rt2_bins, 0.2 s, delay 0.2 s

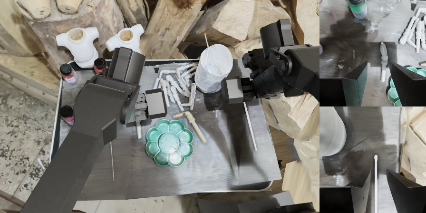R 327 -271 51, 17 -2 -99, -12 -99 0, 24. L 347 56 89, 29 -5 -95, -7 -100 3, 33. Camera 148 27 671, 31 -9 -95, -24 -97 1

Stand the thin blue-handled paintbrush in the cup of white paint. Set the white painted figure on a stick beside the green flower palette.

0 128 128 129 128 128 128 184 128 127 119 129 127 128 157
